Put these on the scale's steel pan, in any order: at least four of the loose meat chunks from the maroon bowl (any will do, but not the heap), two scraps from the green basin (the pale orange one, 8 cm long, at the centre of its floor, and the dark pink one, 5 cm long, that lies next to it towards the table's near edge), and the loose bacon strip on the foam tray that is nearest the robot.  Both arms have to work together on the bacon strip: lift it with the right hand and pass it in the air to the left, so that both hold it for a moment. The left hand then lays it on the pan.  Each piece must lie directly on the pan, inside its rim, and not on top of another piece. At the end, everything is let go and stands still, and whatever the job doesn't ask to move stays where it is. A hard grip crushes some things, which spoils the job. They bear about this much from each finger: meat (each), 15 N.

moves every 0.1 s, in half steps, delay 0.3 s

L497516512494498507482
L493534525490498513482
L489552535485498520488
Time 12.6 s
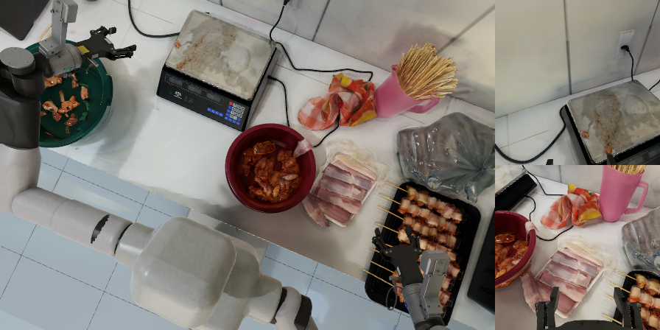C583 R595703232498561579600501502070e558709127 L418699360556557560573499432070e356697254

L485562540481496522500
L484558538483496521500
L475560533482496523500
L465562531480496524500
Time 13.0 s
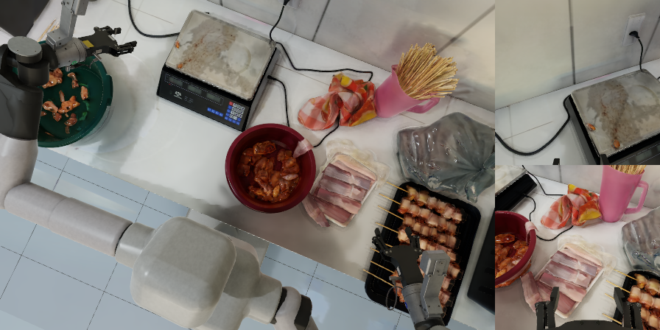C583 R595703232498561579600501502070e558709127 L417706365550566556574501432053e357689257

L466556526481496522500
L451550513484496518500
L439544501485496515500
L431542498485496515500
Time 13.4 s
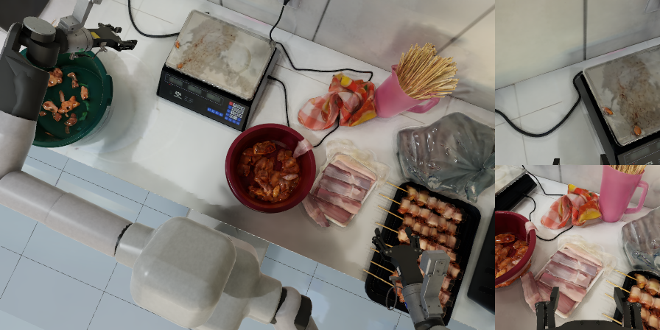C583 R595703232498561579600501502070e558709127 L413717371538579548575504434053e360676263

L458526499491498510500
L456516489493498505500
L442512478493498503500
L428510475495494502500
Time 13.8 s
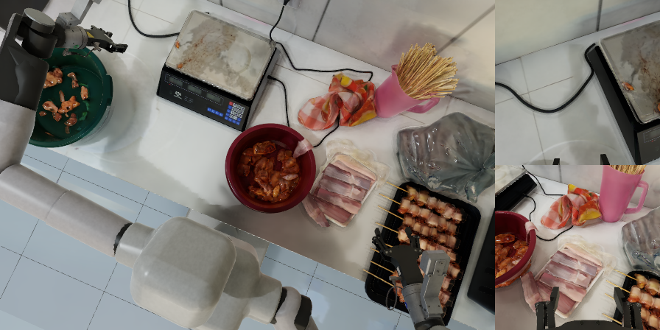C583 R595703232498561579600501502070e558709127 L401725372527588540576505435053e363671266

L453506484
L458502479497496497500e487510480
L445498470e484516474
L433498466497496499500
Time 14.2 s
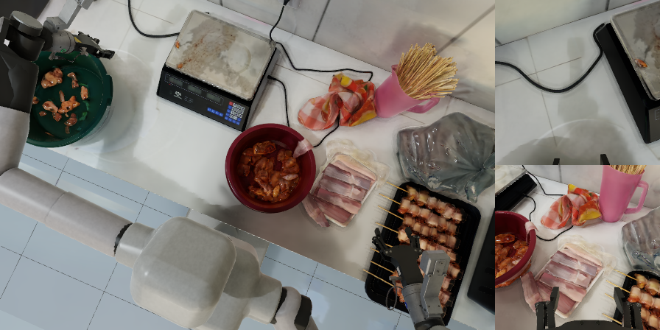C583 R595703232498561579600501502070e558709127 L391728368524590536577505436053e361673263

L458496479
L461494480498498496500
L446496472497498497500
L441496470498496495500
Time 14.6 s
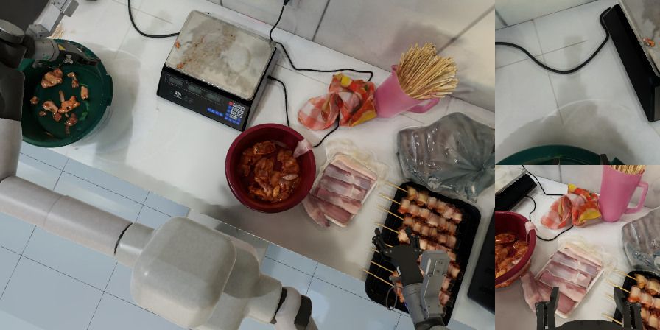C583 R595703232498561579600501502070e558709127 L379728361524591534578503438053e357678258

L454492479e495450469
L441496476e498446470
L437508467497498503500
L426512461495496502500
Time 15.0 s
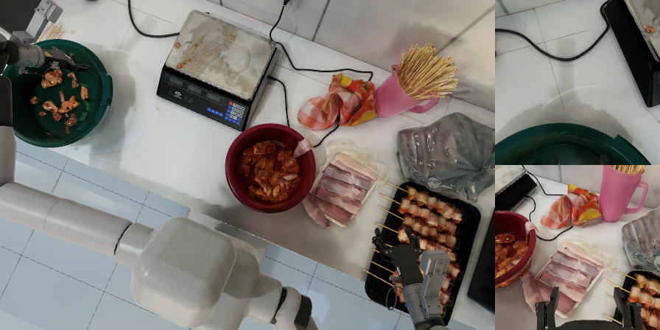C583 R595703232498561579600501502070e558709127 L370728356526591533579499438053e356677254

L451504474
L453512473498500501500
L450520465498506501500e502474486
L436526459496504502500e503474488
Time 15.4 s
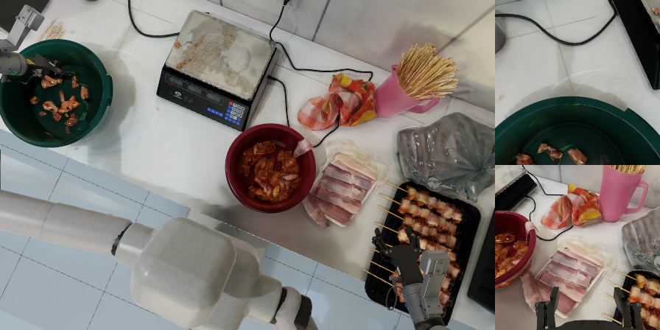C583 R595703232498561579600501502070e558709127 L358729350525592531579499439053e356670249

L451520469
L463532471495506502500
L464542468496512502500
L454554461497512503500
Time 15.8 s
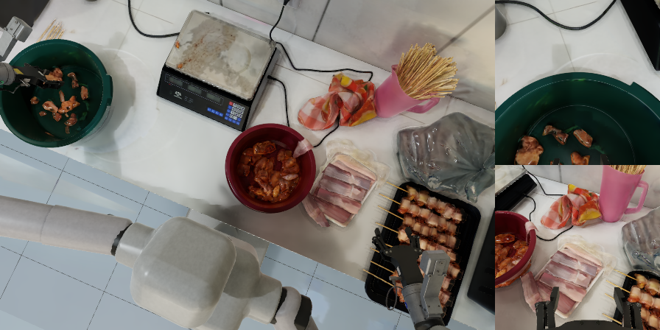C583 R595703232498561579600501502070e558709127 L350733344526592529577499436053e356667246

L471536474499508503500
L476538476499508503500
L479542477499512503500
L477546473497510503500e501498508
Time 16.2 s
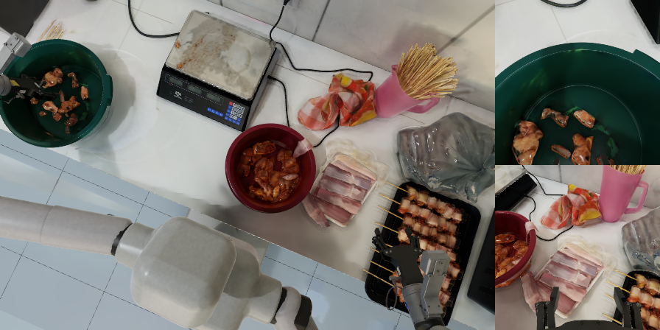C583 R595703232498561579600501502070e558709127 L343742337526593525571499430053e356667246

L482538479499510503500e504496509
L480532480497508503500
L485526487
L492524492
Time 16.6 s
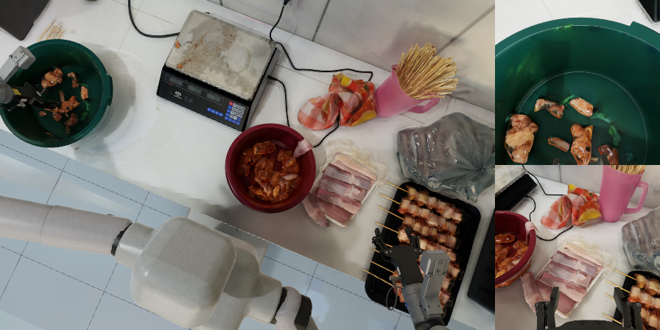C583 R595703232498561579600501502070e558709127 L340749333527594523565500424053e356668246

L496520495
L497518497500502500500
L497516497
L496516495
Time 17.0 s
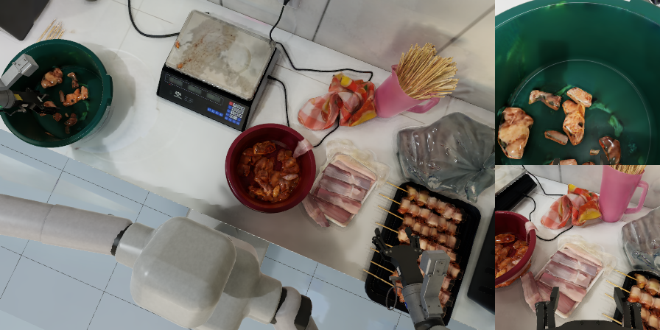C583 R595703232498561579600501502070e558709127 L338753332526594522564500423053e356668247

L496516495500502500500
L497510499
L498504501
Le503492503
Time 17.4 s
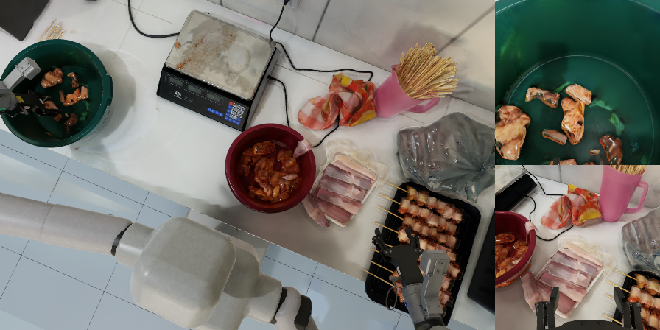C583 R595703232498561579600501502070e558709127 L337757331527594521563500422053e356669248

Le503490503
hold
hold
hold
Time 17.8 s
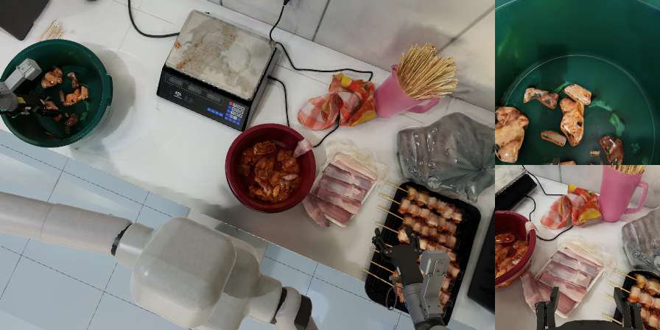C583 R595703232498561579600501502070e558709127 L337757331527594521562499422053e356670248

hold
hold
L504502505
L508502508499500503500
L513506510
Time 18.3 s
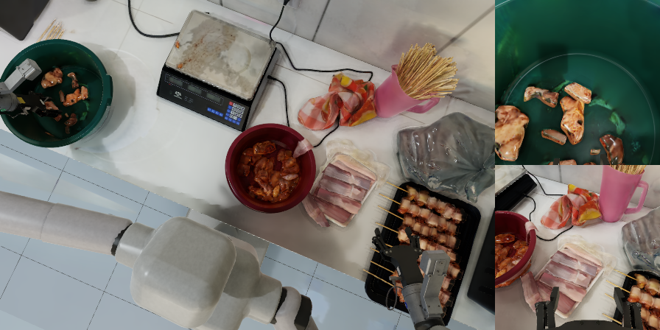C583 R595703232498561579600501502070e558709127 L337757331527594521563499422053e356669249

L516506511
L515508509
L515508509498502501500
L515508509
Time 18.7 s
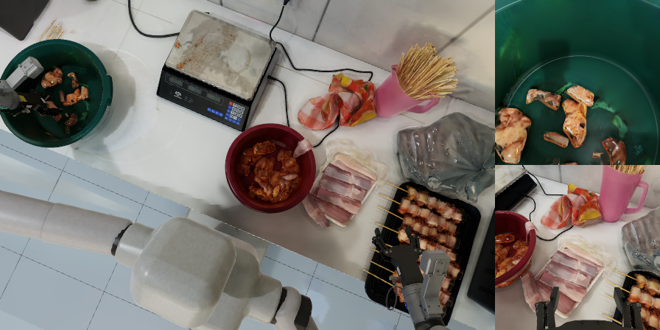C583 R595703232498561579600501502070e558709127 L338758332525594521563500422053e356669249

L516506511
L513506510498502501500
L513508510
L515506509
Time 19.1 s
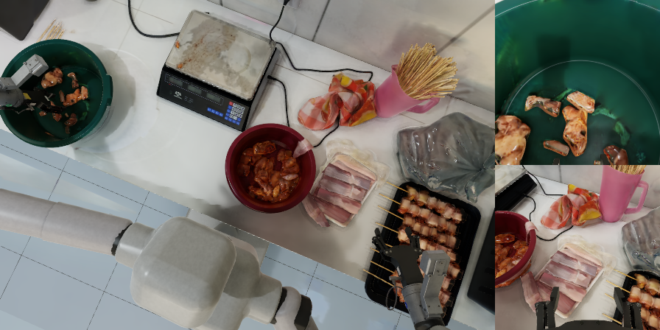C583 R595703232498561579600501502070e558709127 L340758334525595520562500422053e356671250

L513506510498500501500e505498511
L513506510e506498513
L512510508496502502500
L514508507
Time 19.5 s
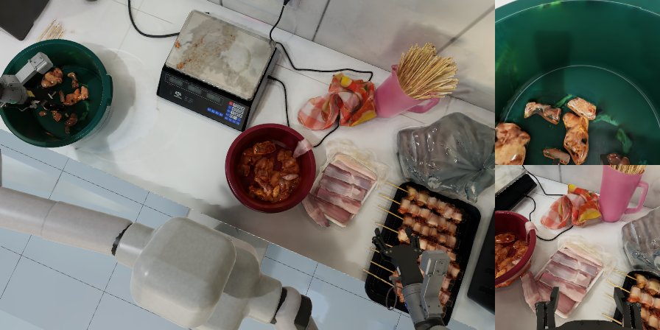C583 R595703232498561579600501502070e558709127 L342759337524595520562500422053e356672252

L515506509
L513506510498502501500
L515508509
L515506509498500501500
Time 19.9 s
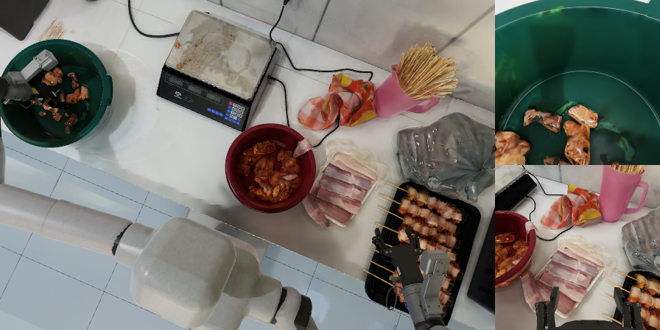C583 R595703232498561579600501502070e558709127 L344760339523595519562500421053e356673253

L512506508
L516506511
L515508509498502501500e505502511
L511512504e505498511
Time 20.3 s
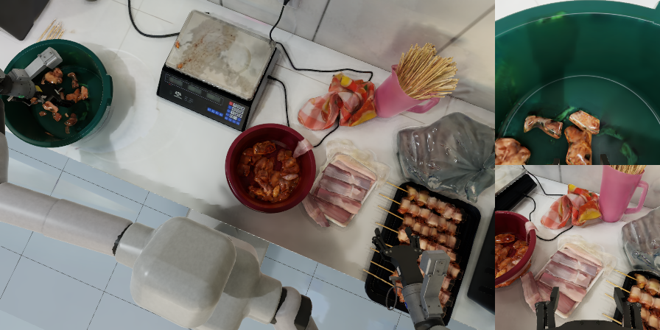C583 R595703232498561579600501502070e558709127 L346761340522596518562500421053e356675254

L502516499
L501518497
L502518499
L502518499
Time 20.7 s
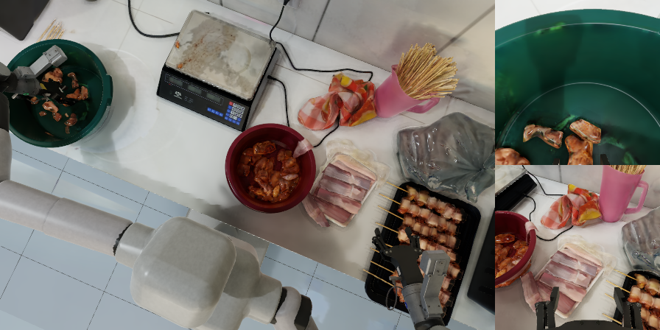C583 R595703232498561579600501502070e558709127 L348762342522596517561500421053e357676256

L501518497
L502512499
L499510498
L499512498
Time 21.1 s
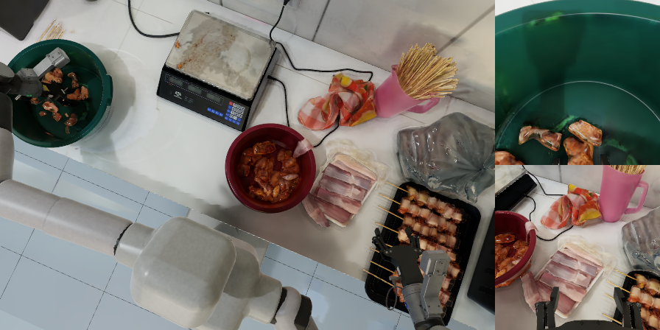C583 R595703232498561579600501502070e558709127 L348766342522596517561500421053e357677256

L502512499
L502512499e503498507
L502512499e503498507
L498516495
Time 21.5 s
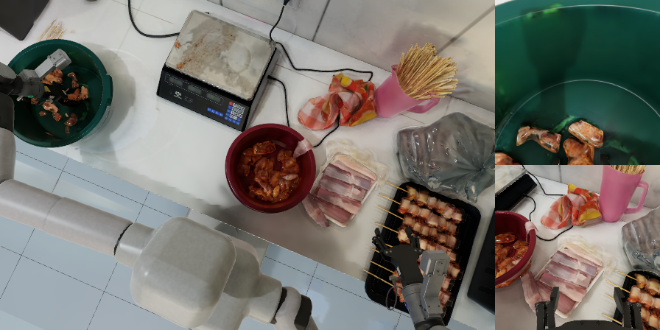C583 R595703232498561579600501502070e558709127 L348768342522596517561500421053e357678257

L500500500500500500500
hold
hold
hold
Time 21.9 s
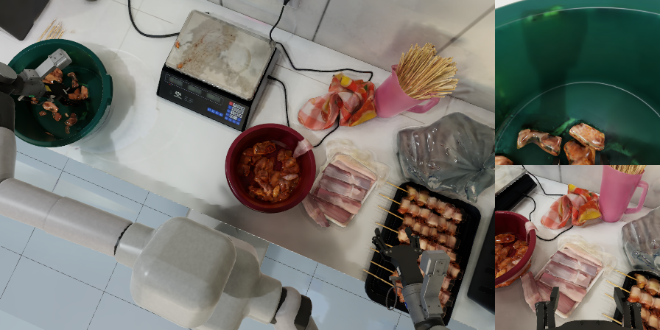C583 R595703232498561579600501502070e558709127 L348768343522596518561501421053e357678257

L502502499500500500495
L502500499500500500495
L500502500500500500495
L500502500500500500495
L500500500500500500495
L500500500500500500495
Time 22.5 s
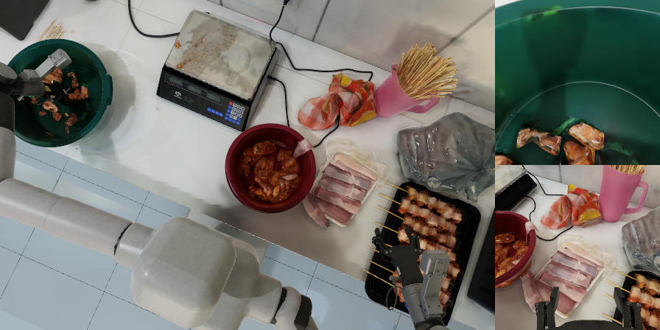C583 R595703232498561579600501502070e558709127 L348768343522596518561501421049e357678257

L500500500500500500495
L500500500500500500495
L500500500500500500495
L500500500500500500495
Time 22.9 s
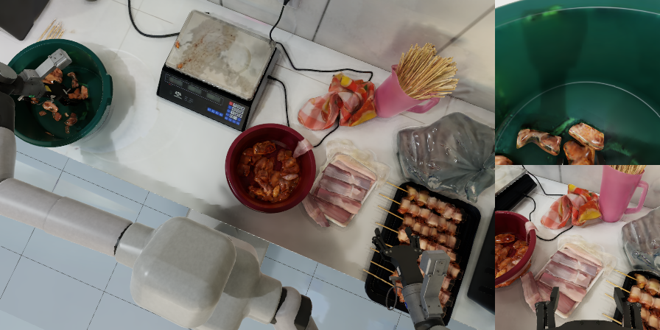C583 R595703232498561579600501502070e558709127 L348768343522596518561501421043e357678257

L500500500500500500495
L500500500500500500495
L500500500500500500495
L500500500500500500495
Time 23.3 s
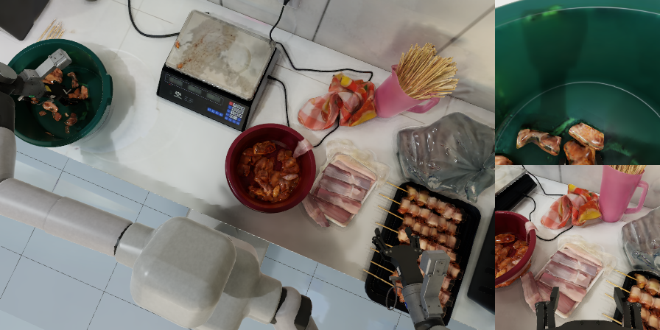C583 R595703232498561579600501502070e558709127 L348768343522596518561501421037e357678257

L500500500500500500495
L493496494500500500495
L487492490500500500507
L488472492
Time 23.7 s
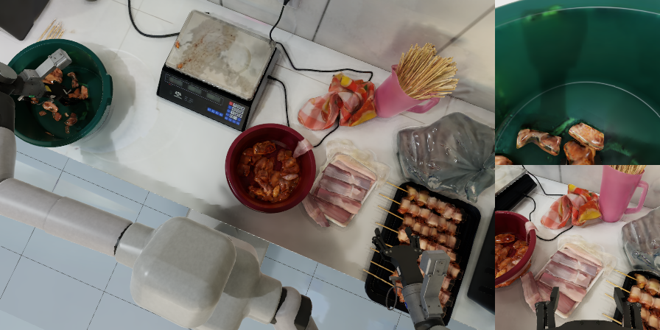C583 R595703232498561579600501502070e558709127 L348768343522596518561501421035e357677257

L493454499
L503426507509504500500
L509408511518508501500
L514390518529512500500
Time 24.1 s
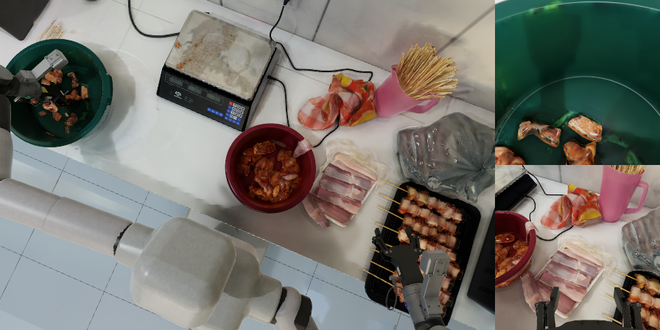C583 R595703232498561579600501502070e558709127 L346765341522596518561500421035e357674256

L522384519533512496500
L550398524529498491500
L572414529525486487500
L585446524518482486500
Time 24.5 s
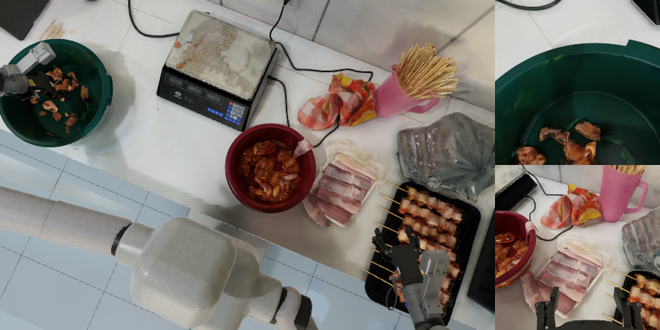C583 R595703232498561579600501502070e558709127 L349746344524592530556512418035e359663250

L576470519510478487500e487510462
L569484513506480489500e483526471
L576484519508482488500
L578488518507478486500
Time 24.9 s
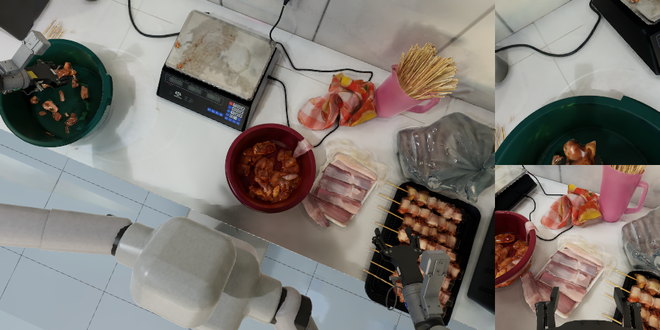C583 R595703232498561579600501502070e558709127 L361732350526584547566519428035e359656241

L570494515505482487500
L569494513506482489500e484540494
L574492518507478490500e482550499
L577490516508482488500
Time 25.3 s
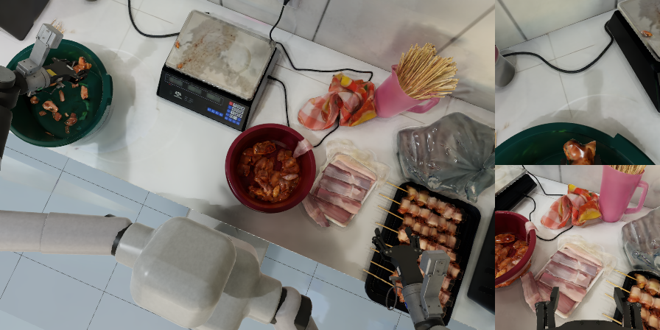C583 R595703232498561579600501502070e558709127 L374730353525580554579516441035e357660238

L575492515508482488500
L573494516509480490500
L576496514507482490500
L576494514506484493500
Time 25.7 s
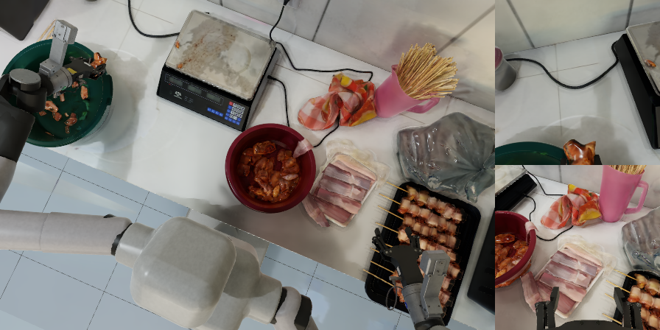C583 R595703232498561579600501502070e558709127 L387729357521576562589512455035e354667238

L580492517506486493500
L584494517506486493500
L558494512505492496500
L559494511501496497500
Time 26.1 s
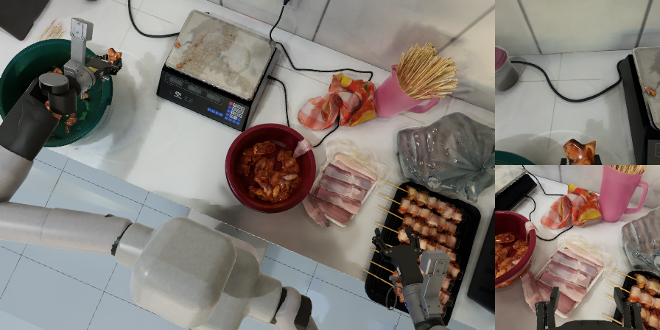C583 R595703232498561579600501502070e558709127 L401729361514572568595509471034e354675245

L563492518499492498500
L583492520500494496500
L557492514
L557494514497502497500
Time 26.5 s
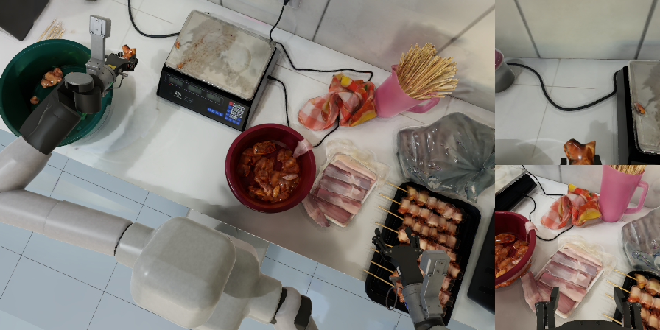C583 R595703232498561579600501502070e558709127 L413729363509571569597509479034e356685255

L561494519492500501500
L581492521491502500500
L557490516
L553494516492508501500
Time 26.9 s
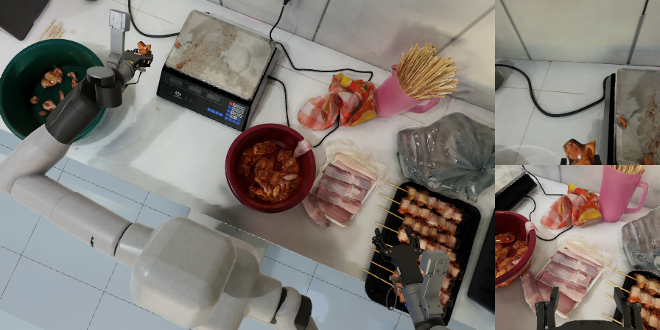C583 R595703232498561579600501502070e558709127 L424729366507574567598509480034e362695267

L558498518485510506500
L578496522483512505500e570490569
L550492515490508502500e538474540
L542490516492508506500
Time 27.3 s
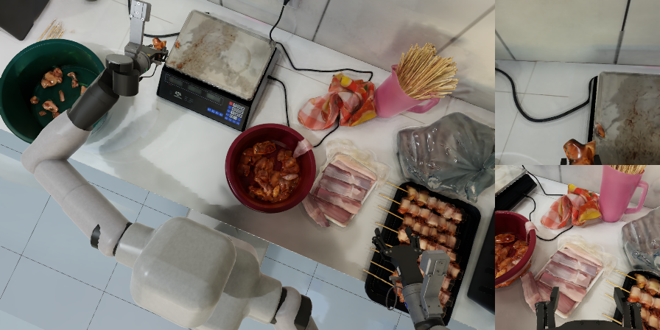C583 R595703232498561579600501502070e558709127 L436729369508579561596509475034e373701279

L556498519485512511500
L570502519484514509500
L549510517490510507500
L529522511493506505500
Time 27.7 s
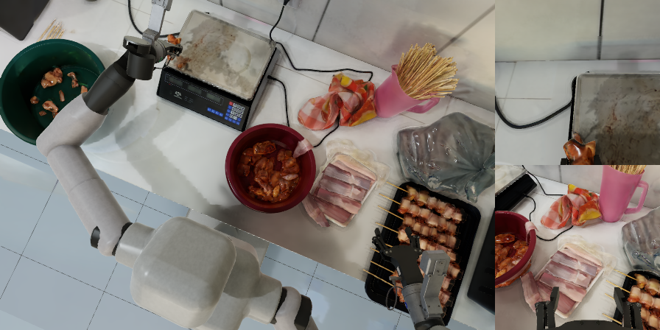C583 R595703232498561579600501502070e558709127 L445729371508584554594511468034e382699287

L522528505495504504500e516480511
L519524503495504502500e510472507
L507512506
L502510505
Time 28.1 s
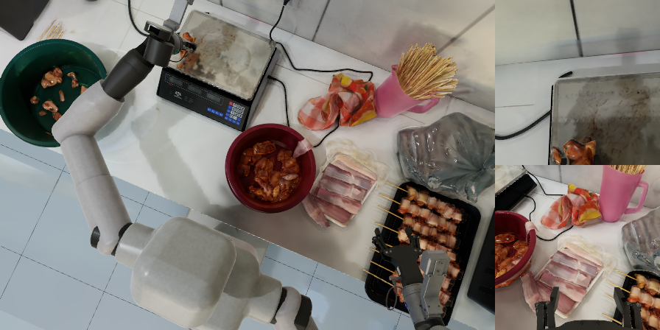C583 R595703232498561579600501502070e558709127 L455732374508588547591513461034e392696293

L503514501
L500516500e493480499
L500516500e490472498
L493510503
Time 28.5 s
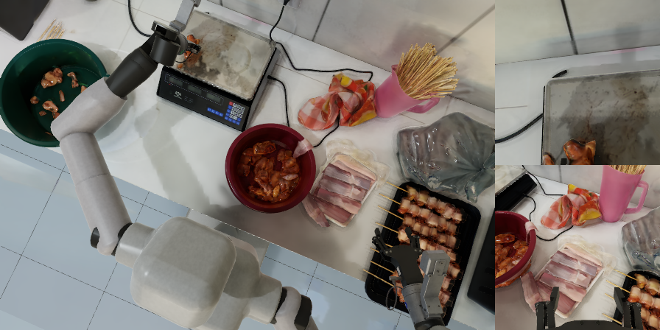C583 R595703232498561579600501502070e558709127 L456736375507589545590513460034e392693294

L498508501
L501506497500500500514
L499504498500500500513e497488499
L499502498500500500509e497488499
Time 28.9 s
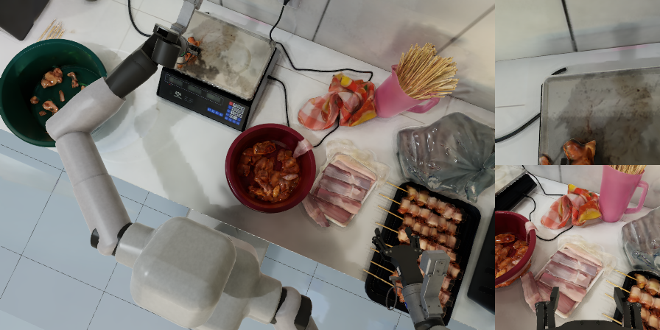C583 R595703232498561579600501502070e558709127 L456738375507589545591513460034e392690294

L498496501
hold
hold
hold
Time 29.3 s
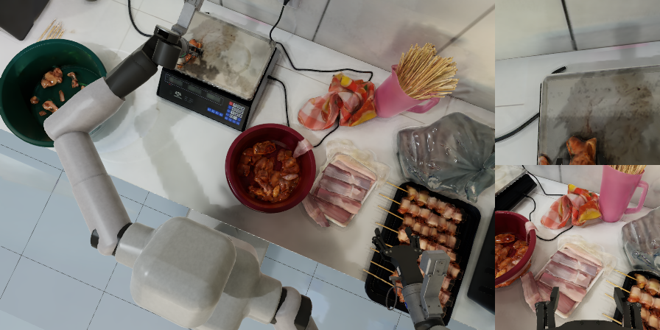C583 R595703232498561579600501502070e558709127 L456739374507589545591513460046e391689294

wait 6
L498478501
L497456499
L471454493505502498500
L446466482509504496500e435476463
L439478477507504497500e430476457
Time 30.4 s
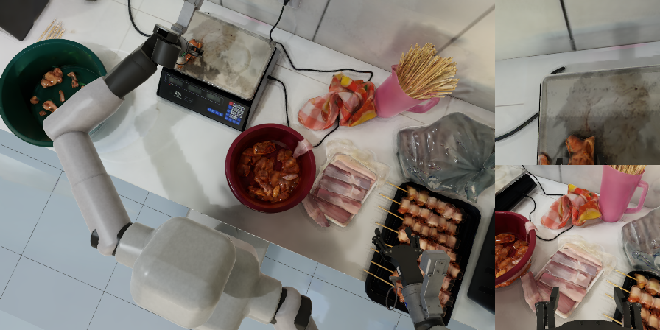C583 R595703232498561579600501502070e558709127 L457735374508589545590513459046e389688292

L437488476508504499500
L433500473510506498500
L427510469509504496500
L455510478
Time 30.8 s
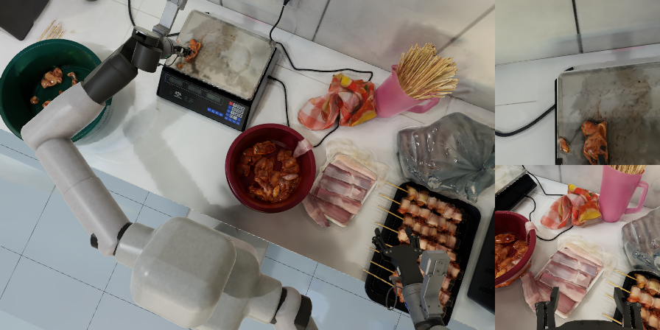C583 R595703232498561579600501502070e558709127 L448730371511586549590512457046e380685287

L456508480504502498500
L447506475507506497500
L425510470509504496500
L453508477
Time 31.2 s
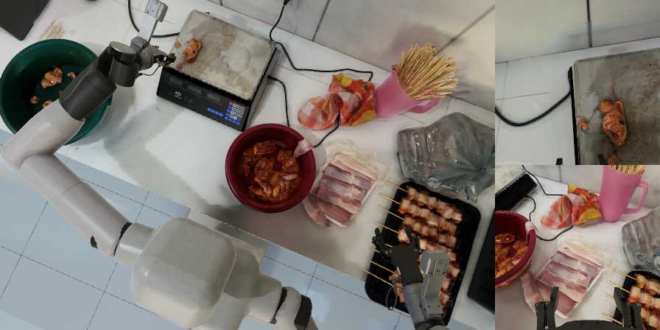C583 R595703232498561579600501502070e558709127 L436731365516583553588513455046e368687275

L455508476502502499500
L447506473505506496500
L426508472505504496500
L450508481
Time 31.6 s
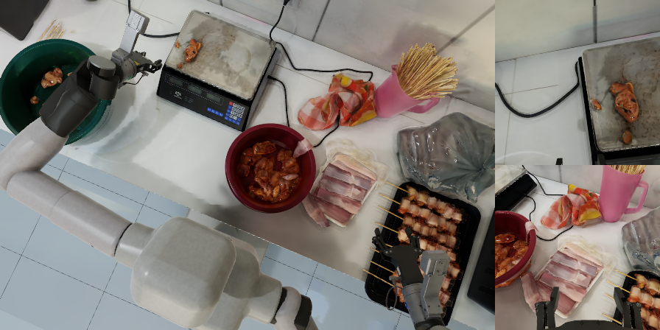C583 R595703232498561579600501502070e558709127 L426732361519580557587513453046e360687265

L454508479
L446506472500504500500
L426506467
L452506480
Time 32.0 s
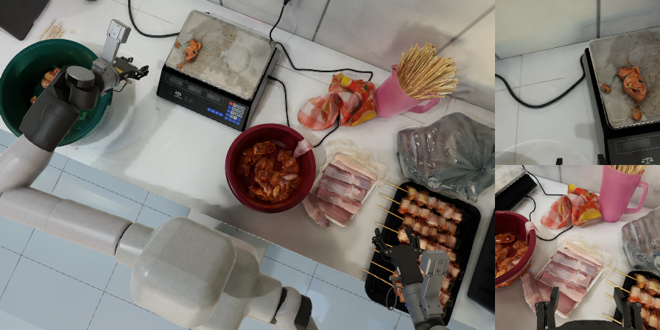C583 R595703232498561579600501502070e558709127 L416733357522578558586512451046e355687253

L454504479498500501500
L446502472495504502500
L424502468495502502500
L451500483e496478467
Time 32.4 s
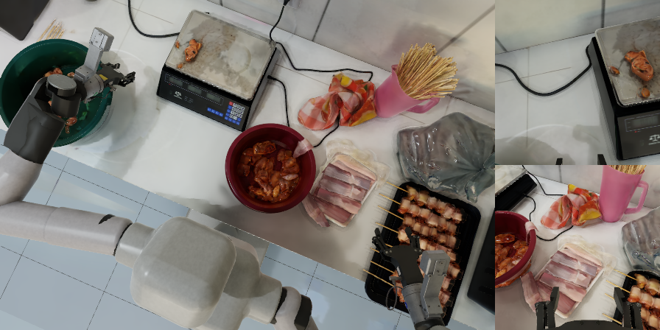C583 R595703232498561579600501502070e558709127 L405733351524578557585512448046e352686241

L448500482493498505500e499472474
L439500472488500508500
L423496469488498508500
L451496483493498505500
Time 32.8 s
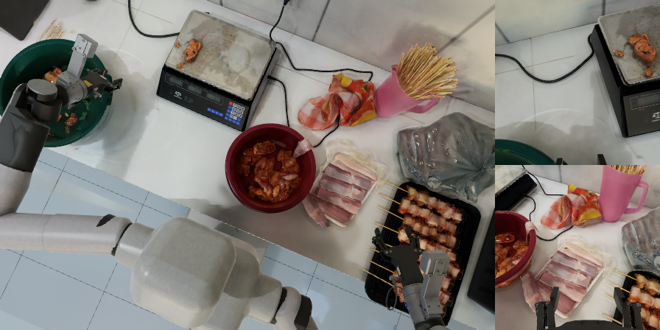C583 R595703232498561579600501502070e558709127 L395733346524581554583511446046e351684234

L452496482490498507500
L443496471484500507500
L425490470481498511500e508452492
L451494483488498508500e505460498
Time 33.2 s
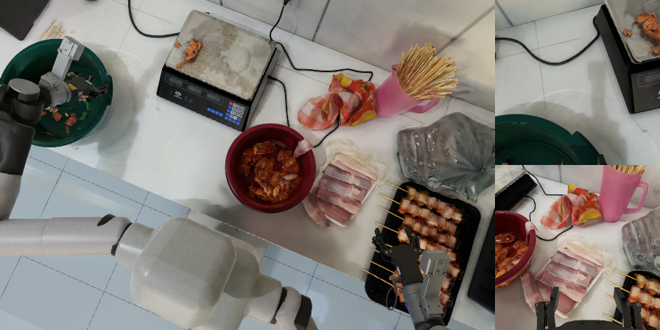C583 R595703232498561579600501502070e558709127 L385733341521585548583511445046e351680231

L450500481487498510500
L441504470481500511500
L426500467479498512500
L452500480488498508500
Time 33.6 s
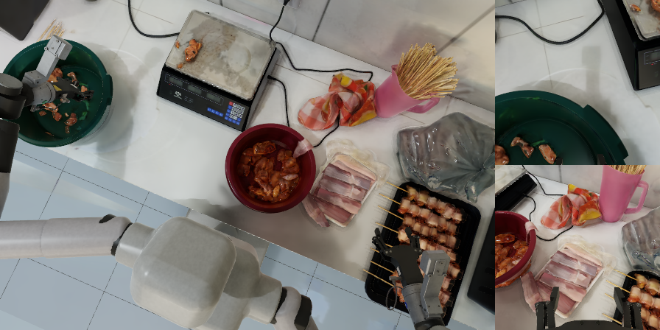C583 R595703232498561579600501502070e558709127 L375731336517591539582509444046e352674230

L454510479488498508500
L445520470482498508500
L432524465476496511500
L456516480485498506500
